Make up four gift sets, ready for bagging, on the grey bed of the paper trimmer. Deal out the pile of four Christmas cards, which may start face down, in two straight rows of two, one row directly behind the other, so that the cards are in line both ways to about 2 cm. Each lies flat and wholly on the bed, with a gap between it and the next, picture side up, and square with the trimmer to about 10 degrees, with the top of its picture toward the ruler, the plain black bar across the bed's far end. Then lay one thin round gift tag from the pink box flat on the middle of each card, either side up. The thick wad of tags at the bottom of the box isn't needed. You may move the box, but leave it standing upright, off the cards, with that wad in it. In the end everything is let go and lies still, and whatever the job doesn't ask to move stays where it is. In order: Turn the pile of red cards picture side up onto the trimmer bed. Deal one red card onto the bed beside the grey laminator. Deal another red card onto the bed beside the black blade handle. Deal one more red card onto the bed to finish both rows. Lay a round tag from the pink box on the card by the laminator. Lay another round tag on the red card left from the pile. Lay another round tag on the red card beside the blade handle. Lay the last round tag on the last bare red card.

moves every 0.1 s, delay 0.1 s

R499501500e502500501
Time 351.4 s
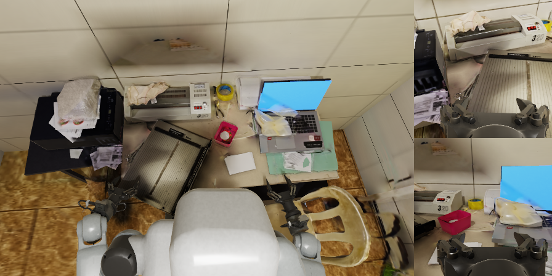C566 R587763319479525595598501521090e582708165 L415764320518558580597503476090e418723175

R498503501499498500500e507499503
R495506502498495499500e515498506
R493509503497493498500e522497509
R491512504496491497500e529496513
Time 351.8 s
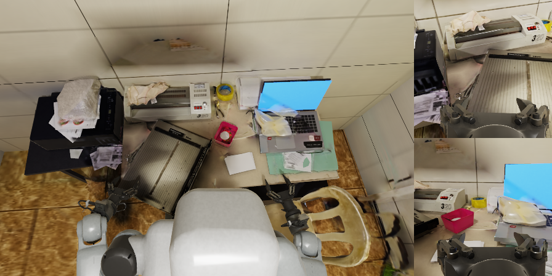C566 R585764320475527593597501525090e586707167 L415764320518558580597503476090e418723175

R489515505494489497500e536494517
R487517505493487497500e541492522
R486518505493485495500e545490528
R486521504493484494500e548488533
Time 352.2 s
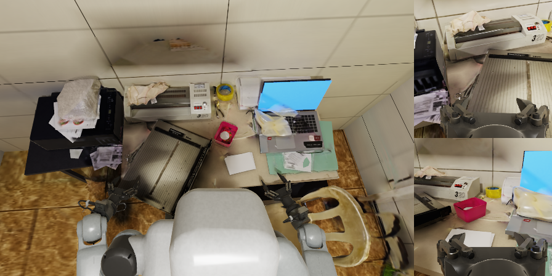C566 R581770322463535586592500540090e600705174 L415764320518558580597503476090e418723175

R486522504492483494500e549486540
R487524504490482493500e550484546
R488523504490480492500e549481553
R489522505491480491500e546478559
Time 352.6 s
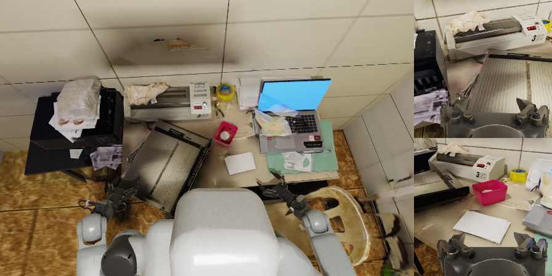C566 R576779323448549570580499560090e619699189 L415764320518558580597503476090e418723175

R492522506490480490500e542476565
R493521506490479489500e536474571
R495519508491479487500e530472575
R496517510491480486500e522470579
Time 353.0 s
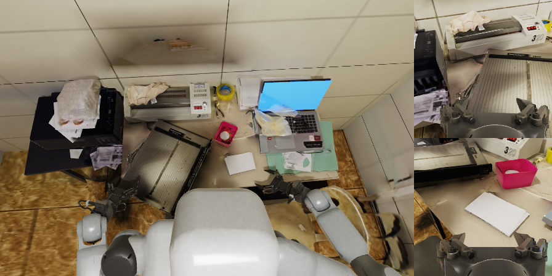C566 R573788325439565546560500580090e634690214 L415764320518558580597503476090e418723175

R496515511491480486500e514469582
R496513514491480486500e506469584
R496510516492481485500e497469584
R493509517493481485500e489470582
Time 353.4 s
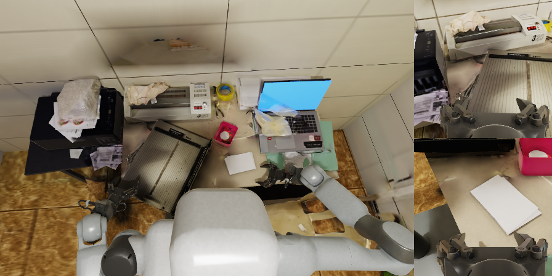C566 R572794330444581520538503593090e640678245 L415764320518558580597503476090e418723175

R496503522494481484500e481469579
R493501525495482485500e473471576
R490501523496483485500e466472571
R488500522496484485500e461474566
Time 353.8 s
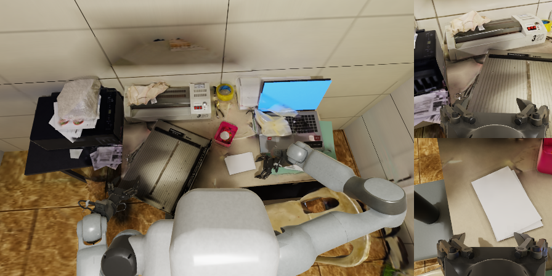C566 R570796337460592500515507599090e633667275 L415764320518558580597503476090e418723175

R485497523497485486500e457476560
R484497523498486486500e455479553
R483497520499487487500e454482546
R480496519499487489500e454484540
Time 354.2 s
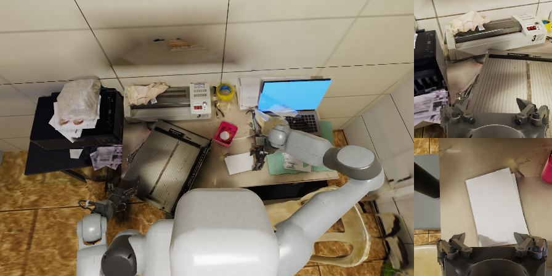C566 R565795346479597490498510599090e618658298 L415764320518558580597503476090e418723175

R481496516499489489500e455486534
R481496515500491490500e458488528
R482497512500491492500e462490522
R485497510500492493500e467493517
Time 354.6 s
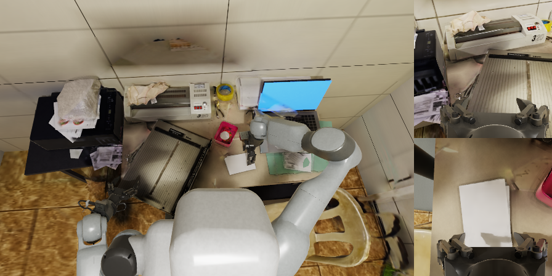C566 R558793352495599487486512598090e602653311 L415764320518558580597503476090e418723175

R487498507501494494500e474494513
R490499505501496496500e481496509
R494499503e488498505
R498499502e495499502
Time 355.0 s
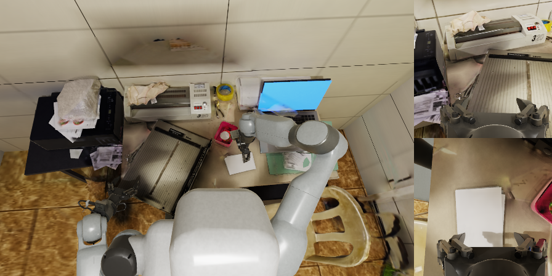C566 R553793355502599487480513597090e593651316 L415764320518558580597503476090e418723175

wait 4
R499502500
R499505499
R498507498
R498507496499499500500
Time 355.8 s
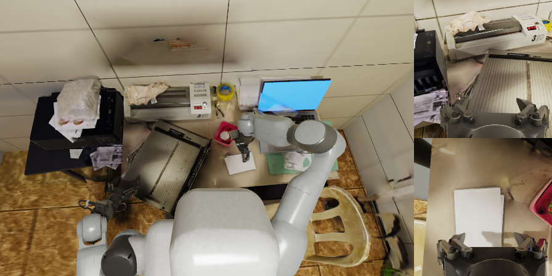C566 R553793355503599488480513597090e591651317 L415764320518558580597503476090e418723175

R498507496
R498507497
R498508498500499500495
R498508498500499500495
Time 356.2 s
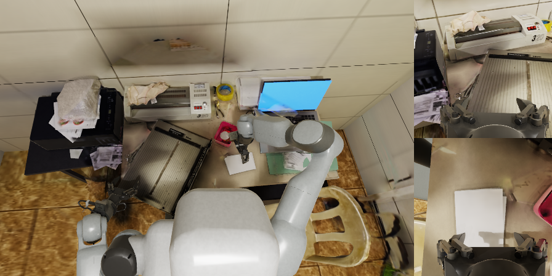C566 R552796354503599487479514597089e591653317 L415764320518558580597503476090e418723175

R498507497
R498507497
R498507498
R498507498
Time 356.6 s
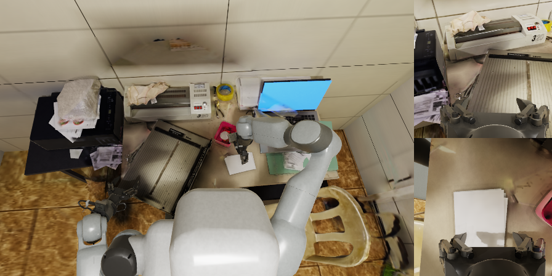C566 R552798353503599487478514597086e590654318 L415764320518558580597503476090e418723175

R499507499
R499507499
R499507499
R499507499
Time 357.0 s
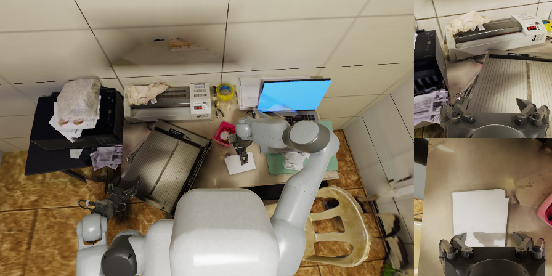C566 R551800353503599487478514597086e590656319 L415764320518558580597503476090e418723175

R499507499
R499507499
R499507500
R499507500
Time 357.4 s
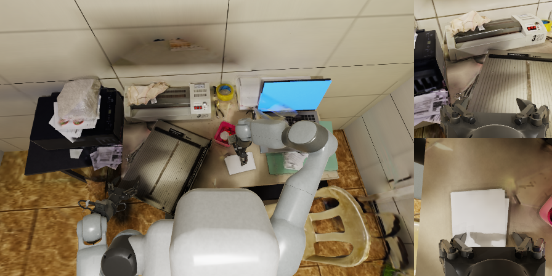C566 R552803353503599487478514597086e589657319 L415764320518558580597503476090e418723175

R499507499
R499506499
R499508498
R500500500
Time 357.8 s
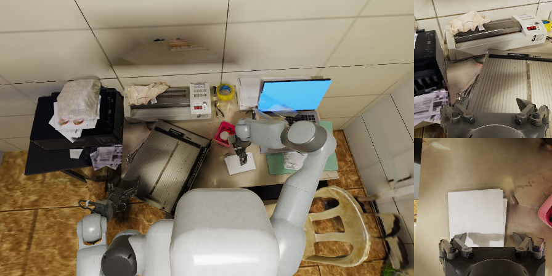C566 R551804354503599487479513597086e589658320 L415764320518558580597503476090e418723175

R500500500
hold
hold
R500502498
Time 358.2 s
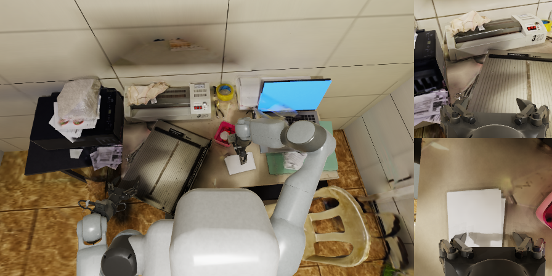C566 R551803355503599487478513597086e589658320 L415764320518558580597503476090e418723175

R500502498
R500502499
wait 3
R501500498
R501499496
R503499490
R505499484
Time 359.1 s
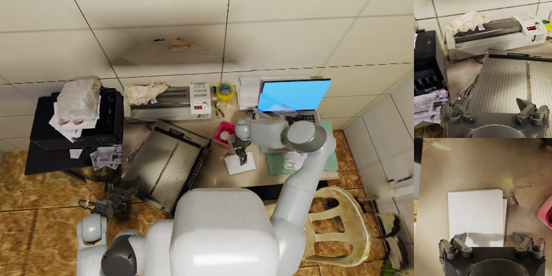C566 R551804353503599487478513597086e589658320 L415764320518558580597503476090e418723175

R506499482
R506499482
R505499482
R505499482
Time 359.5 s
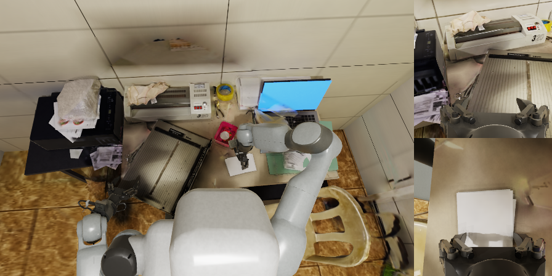C566 R553804347503599487478513597086e592656318 L415764320518558580597503476090e418723175

R506499482
R506499482
R506499482
R505499482e503491495
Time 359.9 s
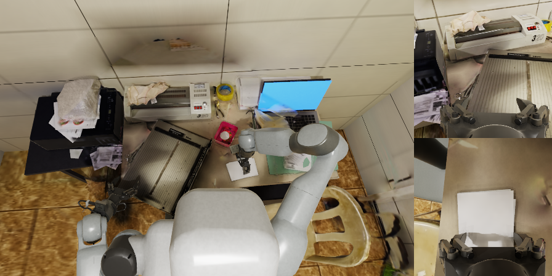C566 R554804341503599487478513597086e595655316 L415764320518558580597503476090e418723175

R506499482e502490496
R506499481
R505499481
R505499481
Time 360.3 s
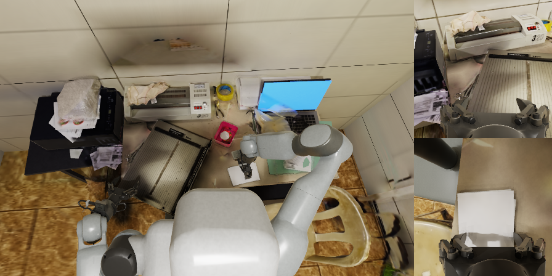C566 R556804334503599487478513597086e597653314 L415764320518558580597503476090e418723175

R504499488
R504499490e498492499
R504500490e496491499
R504499488
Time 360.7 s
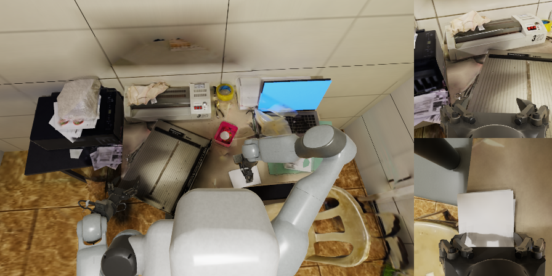C566 R557804329503599487478513597086e598651313 L415764320518558580597503476090e418723175

R502499492
R502499493
R503500493
R503500491e496493499
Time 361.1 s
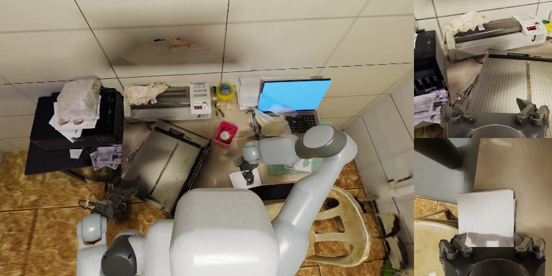C566 R557804326503599487478513597086e598650313 L415764320518558580597503476090e418723175

R504499490e495492500
R504499490
R502499494
R501500497
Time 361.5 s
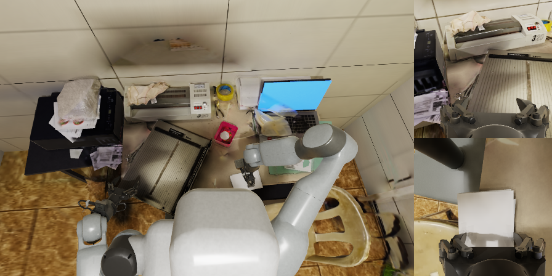C566 R558804324503599487478513597086e597648313 L415764320518558580597503476090e418723175

hold
hold
R500489502
R499479506
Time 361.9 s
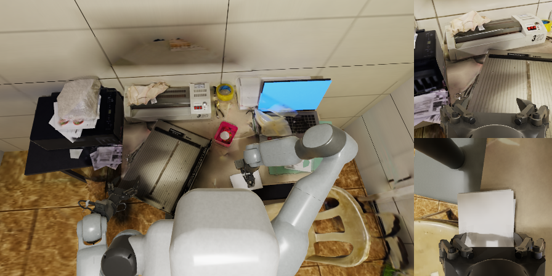C566 R558803323503599487478514597086e597648312 L415764320518558580597503476090e418723175

R499479507508500502495
R500486502514499504495
R502491487517499507490e528488474
R503494485520499508492e530494472
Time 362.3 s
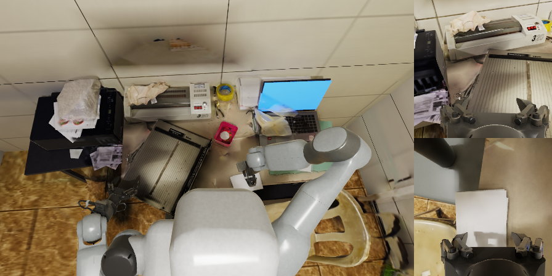C566 R558797325500600501476499597081e603643306 L415764320518558580597503476090e418723175

R505495479520499508489
R504496480520499508493
R504497479520500508490e532521478
R504498478520500508493e528528482
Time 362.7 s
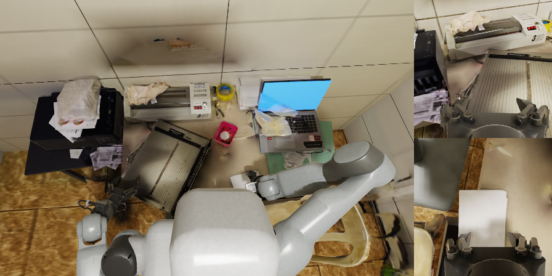C566 R560795321489593534474464590068e615646295 L415764320518558580597503476090e418723175

R506500475518499508489
R507502475518500508492
R509503477519501507489
R510505476518501507493e526556472
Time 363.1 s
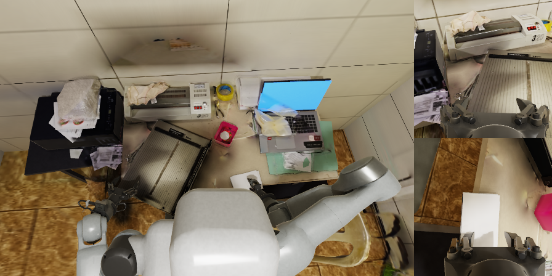C566 R560792316478575562477434571056e626661287 L415764320518558580597503476090e418723175

R510505477519500507490e523555465
R510506479520500507493
R512508482517501506491
R511509483515500505494
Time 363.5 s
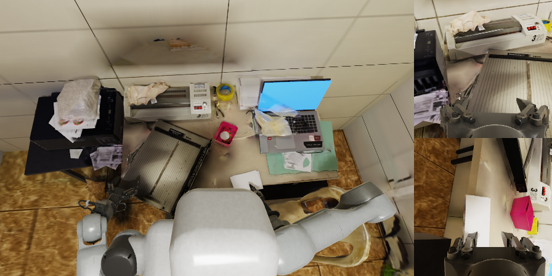C566 R561791310469549582485413547045e634682274 L415764320518558580597503476090e418723175

R505510486512499504493
R503514486508499503500e498533489
R500518489505499502500e497529488
R505522491504500501500
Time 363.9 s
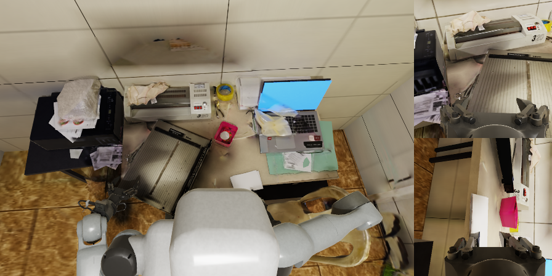C566 R563794306466532588490405531037e633698270 L415764320518558580597503476090e418723175

R501523495
R498523497
R498513500e500510491
R498504500e503502489
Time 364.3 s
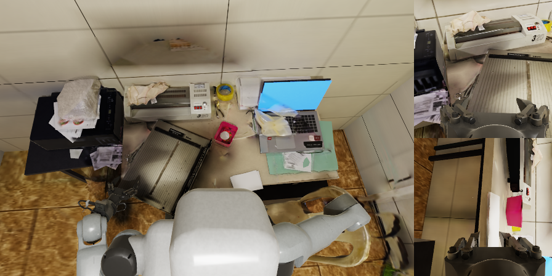C566 R564802304466530589490405528037e631706270 L415764320518558580597503476090e418723175

R504500501
R502500501
R501500502
R501500502
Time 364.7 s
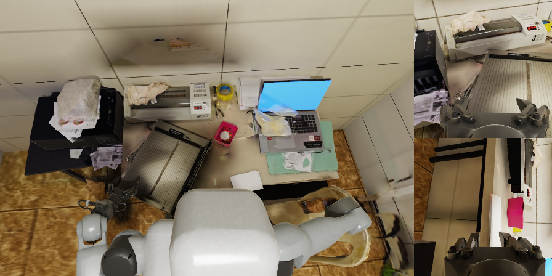C566 R564803304466530589490405528037e632707268 L415764320518558580597503476090e418723175

hold
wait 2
R497502510
R493503517
R491500519
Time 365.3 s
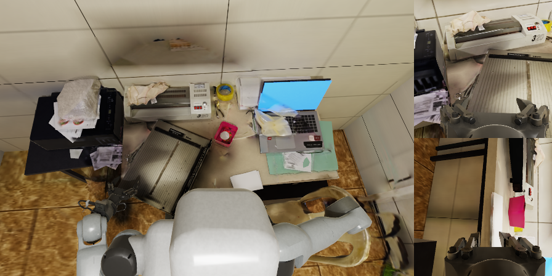C566 R564804306466531589490405529037e632707268 L415764320518558580597503476090e418723175

R492500515e503499492
R493500513e505499488
R499501510
R498501507
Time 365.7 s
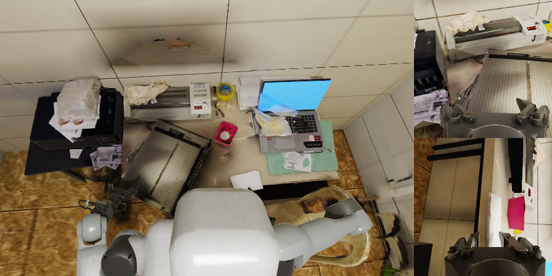C566 R561804312466530589490405528037e632707266 L415764320518558580597503476090e418723175

R496501507
R495500508e502501494
R496496506500500500463e504498491
R501494501500501500463
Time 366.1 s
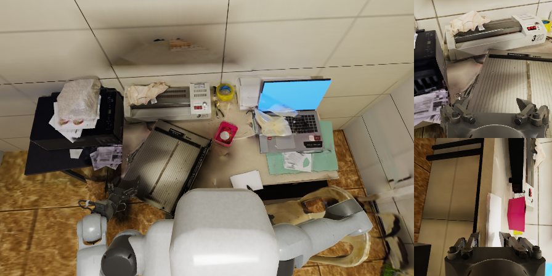C566 R560804315466530589490405528031e632707266 L415764320518558580597503476090e418723175

R501495498500500500476
R501502497499500500488
R501504497499500500489
R501505497498500499489
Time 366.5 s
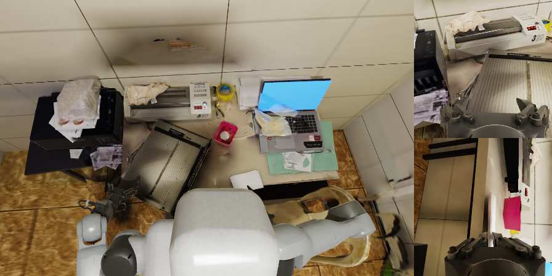C566 R559802315466528590491404527011e633705264 L415764320518558580597503476090e418723175

R501505497
R501505497
R501506497
R501506497
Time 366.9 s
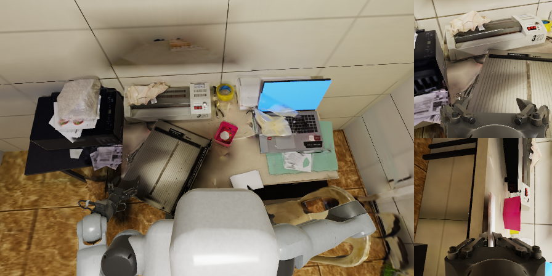C566 R559801315466528590490404527011e634704264 L415764320518558580597503476090e418723175

R501506497
R501506497
R501494498
R500483500
R499468504
R499459507500501500493 Le488488497
R489452517500500503494 Le485485497
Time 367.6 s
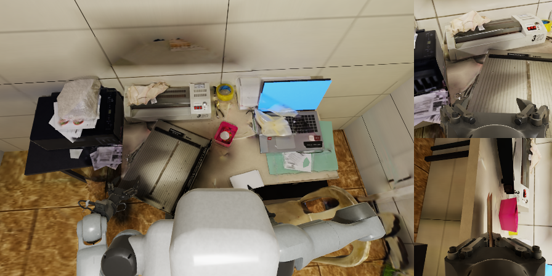C566 R558793316466531589489405529007e636697261 L414764321518557580597503477090e417722175

R480453522498498506494 L501502498
R466459531497494511494
R456468535495491515494
R449470539495490517494 L504500500503503499493e486482496
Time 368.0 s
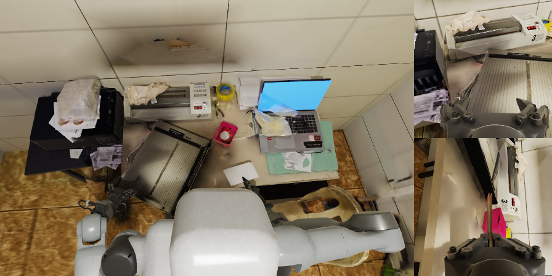C566 R547779324456532584499406535007e639686255 L414765320518558580597503476090e415719174

R447471539494490517494 L507501499505506497493e486479494
R444472538494489517494 L507506495505507496484
R443472538495489517494 L509505496507508496487
R443474537495489516494 L509505495508509496481
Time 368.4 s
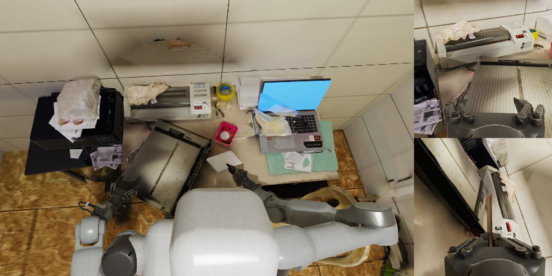C566 R527770339437527573516413547007e638687261 L418764320528549582594502467077e412715173

R442475536494489516494 L508505495508509495487
R448477532495490515494 L508506495507508495482
R454479528496491513494 L508505497508508496487
R467487519497493508494 L506503498506506497487
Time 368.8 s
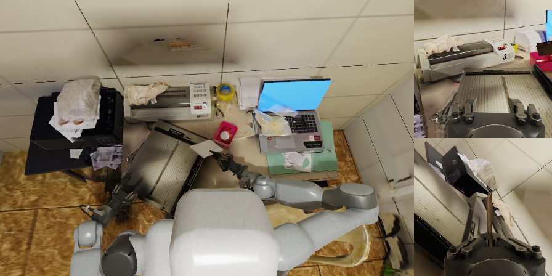C566 R507761352423518561528423558007e632692276 L423765318543537583589501454056e412715173

R476490514499495506494 L503503498504504497492
R487494507499498503494 L502501499503503498495
R494497502
R498498499
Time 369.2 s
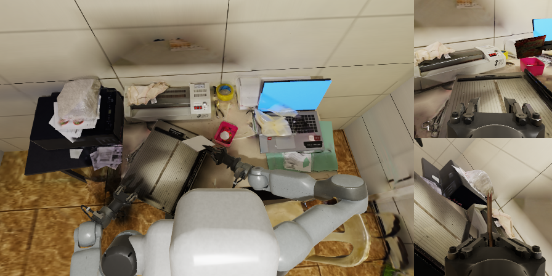C566 R500759357419514557530427561007e628694283 L425766318549531582586501449046e411717174

R498498500
R498498500
R498498500
hold
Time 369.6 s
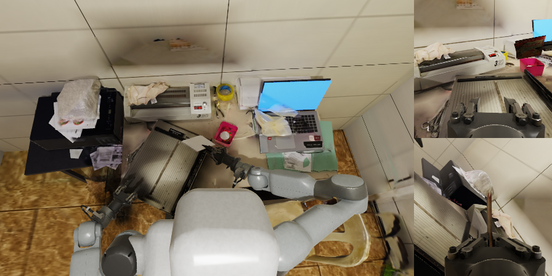C566 R499758357419514556530427561007e628694284 L425766318549530582586501449046e411717174

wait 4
R497500497495501504494
R493500494489502507494
R486502487480504511494
R481501484474505515494
